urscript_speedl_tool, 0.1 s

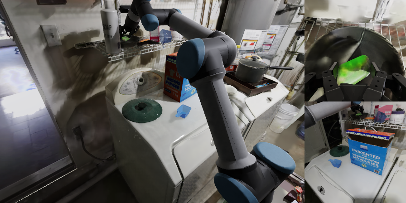R -167 197 1011, -45 76 46, 72 0 69, 62. Camera 560, 1 56 83, 100 -2 0

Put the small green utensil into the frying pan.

speedl(in_tool([-0.007, -0.002, 0.001, 0.00, 0.00, 0.00]), a=5)
rq_move(190)
